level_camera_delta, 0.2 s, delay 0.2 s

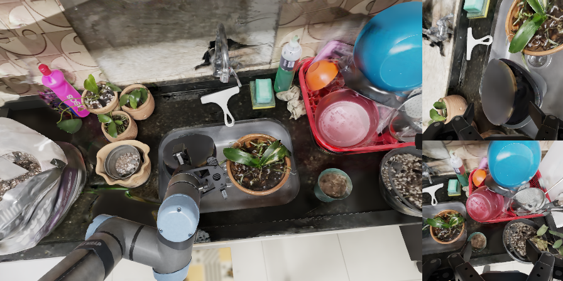R 386 481 208, 4 89 45, 100 -3 -3, 87. L -112 754 273, -5 77 64, 30 62 -72, 87. Camera 895, -6 91 41, 100 7 0

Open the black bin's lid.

L514510485503506504500
